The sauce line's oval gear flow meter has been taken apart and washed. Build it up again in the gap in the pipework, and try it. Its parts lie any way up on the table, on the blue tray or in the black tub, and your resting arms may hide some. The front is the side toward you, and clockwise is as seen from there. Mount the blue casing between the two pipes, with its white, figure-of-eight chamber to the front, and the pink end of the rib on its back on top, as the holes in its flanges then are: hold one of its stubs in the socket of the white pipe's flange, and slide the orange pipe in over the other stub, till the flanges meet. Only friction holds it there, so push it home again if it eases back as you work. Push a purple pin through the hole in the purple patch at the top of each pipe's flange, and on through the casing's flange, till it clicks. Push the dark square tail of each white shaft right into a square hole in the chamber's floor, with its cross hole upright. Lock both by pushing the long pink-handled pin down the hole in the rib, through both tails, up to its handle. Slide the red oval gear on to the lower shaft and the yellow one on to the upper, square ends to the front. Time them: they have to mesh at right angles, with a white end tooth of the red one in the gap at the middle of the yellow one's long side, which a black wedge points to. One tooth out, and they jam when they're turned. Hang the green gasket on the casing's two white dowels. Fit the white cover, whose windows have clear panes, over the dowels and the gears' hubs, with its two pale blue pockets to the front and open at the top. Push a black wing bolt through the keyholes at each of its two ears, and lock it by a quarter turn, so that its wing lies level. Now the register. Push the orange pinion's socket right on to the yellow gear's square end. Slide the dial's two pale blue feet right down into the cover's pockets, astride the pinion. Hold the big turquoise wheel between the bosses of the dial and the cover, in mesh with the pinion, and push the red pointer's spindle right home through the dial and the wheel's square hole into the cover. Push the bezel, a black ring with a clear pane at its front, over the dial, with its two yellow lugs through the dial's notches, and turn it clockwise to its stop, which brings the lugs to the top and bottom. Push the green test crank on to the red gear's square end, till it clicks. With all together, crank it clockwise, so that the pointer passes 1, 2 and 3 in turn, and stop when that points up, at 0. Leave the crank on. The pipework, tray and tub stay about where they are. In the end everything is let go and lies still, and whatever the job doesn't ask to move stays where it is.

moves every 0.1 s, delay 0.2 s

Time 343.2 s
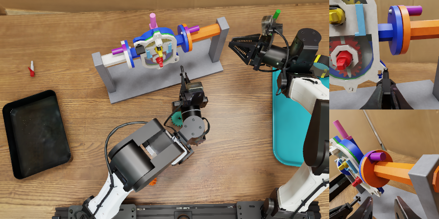C571 R546674359409507542540543581023 L513691341484495599599504516008

R510538501530507487500 L493508512500495497492
R509531503522508490500 L498507509
R508519504513506494500 L501508505
R507513505506505497500 L503508505
R505509504502503499500 L503508504
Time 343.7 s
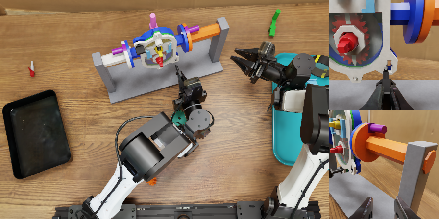C571 R551688358412499548547488587023 L510698346469498595595501531008

R504508503 L503507505
R504509503 L502507504
R504509503 L501505503
R503507502 L500503501
R502502502
